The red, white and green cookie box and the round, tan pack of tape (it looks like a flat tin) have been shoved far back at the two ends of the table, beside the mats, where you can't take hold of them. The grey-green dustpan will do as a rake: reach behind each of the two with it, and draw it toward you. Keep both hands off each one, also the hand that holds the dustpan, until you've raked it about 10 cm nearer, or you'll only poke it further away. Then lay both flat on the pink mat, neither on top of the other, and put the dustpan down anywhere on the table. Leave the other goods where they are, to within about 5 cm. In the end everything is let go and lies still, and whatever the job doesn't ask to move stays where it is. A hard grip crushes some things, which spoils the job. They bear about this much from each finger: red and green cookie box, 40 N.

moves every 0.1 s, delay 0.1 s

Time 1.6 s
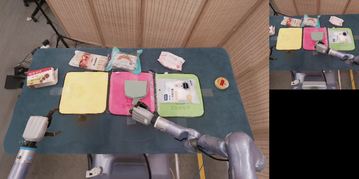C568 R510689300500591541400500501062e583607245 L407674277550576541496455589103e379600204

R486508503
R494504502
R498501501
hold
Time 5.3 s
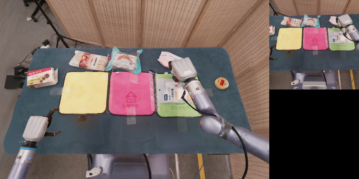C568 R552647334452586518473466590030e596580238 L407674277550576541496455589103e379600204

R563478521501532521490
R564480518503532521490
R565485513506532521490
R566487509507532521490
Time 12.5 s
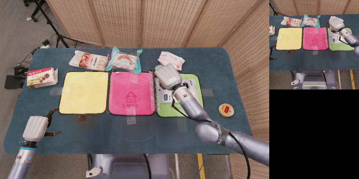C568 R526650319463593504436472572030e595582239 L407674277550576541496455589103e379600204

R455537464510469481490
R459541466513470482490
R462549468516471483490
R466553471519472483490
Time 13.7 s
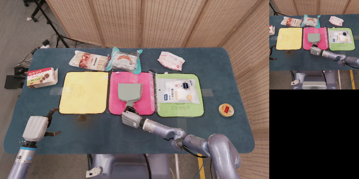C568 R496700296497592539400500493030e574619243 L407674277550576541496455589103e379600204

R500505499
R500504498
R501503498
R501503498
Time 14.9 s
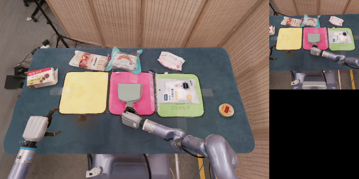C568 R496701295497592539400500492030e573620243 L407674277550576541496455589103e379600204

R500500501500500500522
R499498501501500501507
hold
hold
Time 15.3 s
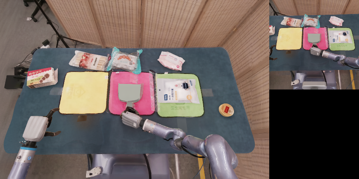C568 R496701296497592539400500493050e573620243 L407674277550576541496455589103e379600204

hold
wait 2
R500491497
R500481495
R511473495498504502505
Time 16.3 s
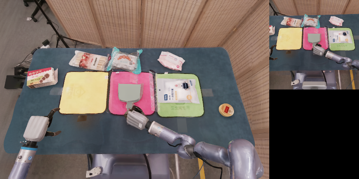C568 R507689293496594534401493509055e588613237 L408674277548577541500453588103e379601205

R567496503492526510509 L546505509510517519493
R568496503492527510510 L556506510511520521491
R568496502492527510509 L557507511511521523494
R568495503492526510511 L558508510511522524492
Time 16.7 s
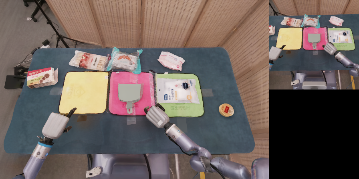C568 R534688294494597524413483546065e600612223 L426676281533584543536447576092e382606211

R567495503492526510509 L559507510511522523494
R567495503492526509510 L559507509511522523492
R567495503492526509509 L559507509511522523494
R567495503492526510511 L558507510511522523492
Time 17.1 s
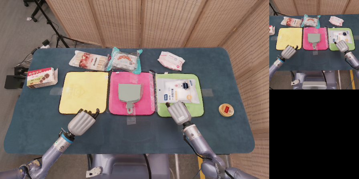C568 R562687295487598516439480577074e606607213 L449680286516585550575457550079e388609223

R567496502492526510509 L558507510511522524495
R567496502492526509510 L558507510511521524492
R566495503492525509508 L558507510510520523494
R565494503492525510510 L554512509508516518495
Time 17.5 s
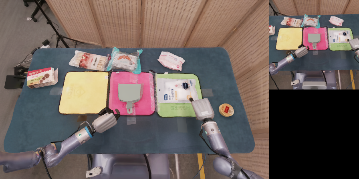C568 R592685297476596510480485597086e610599210 L475683292501578563598488514064e398608238

R567494503492526509508 L551516508506513513500
R564496504493523508510 L541520506503507508500
R561498505493521508508 L533518505501503503500
R558505503494516506507 L522514503
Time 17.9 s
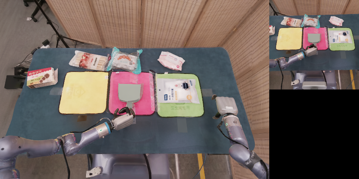C568 R616685297467594509512494599094e610592212 L490689294499574568600500502061e408611245

R553509503496511504505 L514509502
R542515500498506502500 L507504501
R532517501 L503501500
R521515499
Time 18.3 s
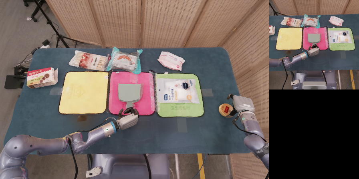C568 R636688299464593511526499596096e609595213 L495693295499574568600500501061e413615246

R514510498
R505504500
R501502499
hold
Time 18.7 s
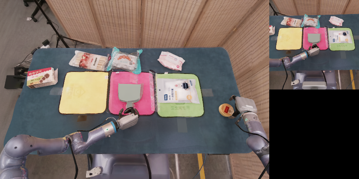C568 R641692299464593510526500596096e608603211 L495693295499574568600500501061e413615246

hold
R500507500 L500505499
R500513500 L500510499
R499520499 L500518498
R499523500 L499522498500501500500
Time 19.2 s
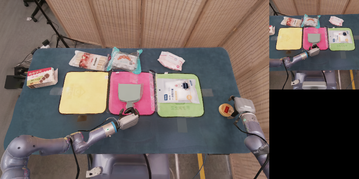C568 R642696299464593511526499596097e607608210 L495696296499574568600500502061e415617246

R499519499 L499518497
R500513499 L500511498
R501505501499499500460 L500505499500501500460
R501502501499498499460 L499502499500501500460
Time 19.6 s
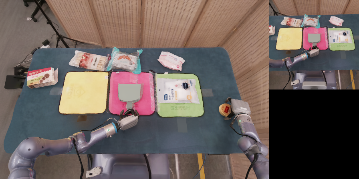C568 R641702298462592511528500596080e604615210 L495701295500574567600500500032e417621245

R502499501500499498460 L499501499500500500472
R502499500500499498460e500502498 L499500499500500501477
R499499501500500501460 L499500499500500501477
R499500500500500500460 L499500500500500500477
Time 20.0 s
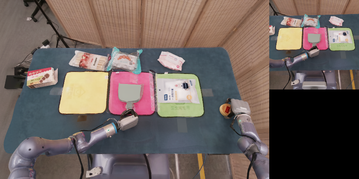C568 R641702299464593510527500596077e604614211 L495701295500574567600500500030e418621245

hold
hold
hold
hold
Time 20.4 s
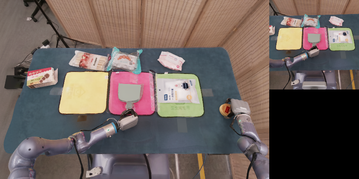C568 R642702299464593510527500596077e604615211 L495701295500574567600500500030e417621245

hold
L500493500
L500486500
L495470507498497498490
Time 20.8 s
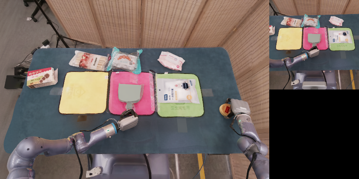C568 R642702299464593510527500596077e604615211 L495699294500574567600500500030e415617246

L491457511497494496490
L480450524493487490490
L470450531488481486490
R498493501 L463449539488477484490
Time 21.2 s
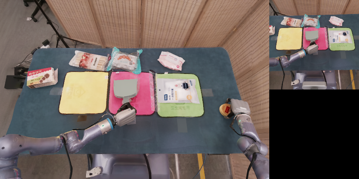C568 R642702299464593510527500596077e604614211 L490683300500580560599490513030e408608246

R496486501 L462451539487476482490
R487477511502498502490 L459454540489476481490
R493479503500501501490 L475473524495486488490
R491472501e511446519 L475474524496487488490
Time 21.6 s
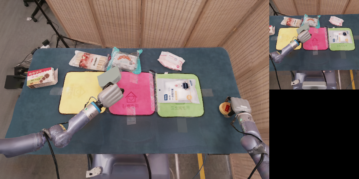C568 R637695301463592510524500597077e607607211 L474663316504588547583471547030e398596243

R479473504499498499490 L465469532493481481490
R463474514501494499490 L452460544495475478490
R447487517500490500490 L448468541497476477490
R441494520500489499490 L447471539499476476490
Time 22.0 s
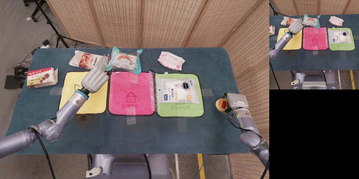C568 R626687303463593507520500598077e608593218 L460652328517589542558457569030e395593240

R436498522500488500490 L443475537501476477490
R435497522500488500490 L444477535503477477490
R436498522500488500490 L440482531504477477490
R434499521500488500490 L438484528504477476490
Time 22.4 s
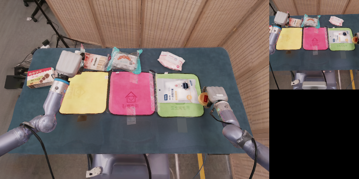C568 R597686313462593500500501600077e603590229 L434641344532578554509441581030e393597236

R434499521501488500490 L435487523502476475490
R433499522501488501490 L434488519501475475490
R434500521500488500490e470499532 L434492514499475473490
R434499522500488500490e467498532 L434495510498475471490
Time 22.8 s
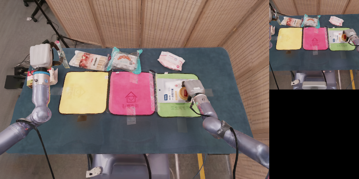C568 R573686320462592494486500599077e595591238 L409638351536567565466444576030e393600235

R435498523501487499490 L436501505500475470490
R435499522500487499490 L437504502501475470490
R434500521500488500490 L440513498503474470490
R434499521500488500490 L444516498505474470490
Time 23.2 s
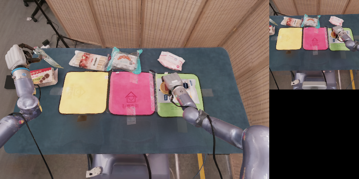C568 R543685330464593487467500594077e579592250 L378639352533548581418473549030e394601237

R441506519500489500490 L453521496505477474490
R446511517500491500490 L460519496507480478490
R459523512500495500490 L475515498505486485490
R467530510501497500490 L486510500503492490490
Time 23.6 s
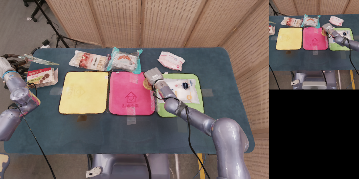C568 R523689336466593483456500590077e566598255 L361646350521535591403496524030e398605239

R482529505 L497503502502497495490
R490523502
R498514502 L503499502
R500509500 L502499502
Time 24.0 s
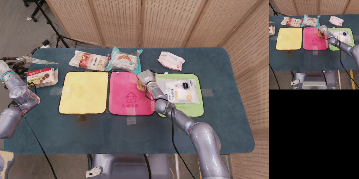C568 R516699338466593483454499589077e557610253 L358648350518532593402501519030e400606241

R501503501 L502500501
hold
R501499501
hold
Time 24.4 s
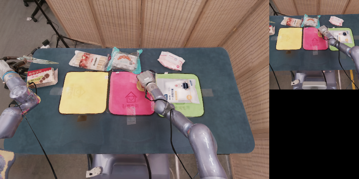C568 R516701338466593483454500589077e556613252 L359648350518532593402502519030e400606241

hold
R501499502
R501499501
hold
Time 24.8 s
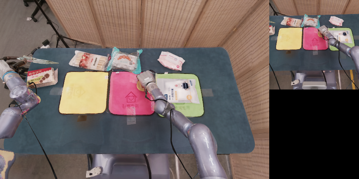C568 R516701338466593483454499589077e556613252 L359648350518532593402502519030e400606241

hold
hold
hold
R501500501500500500533 L500506501
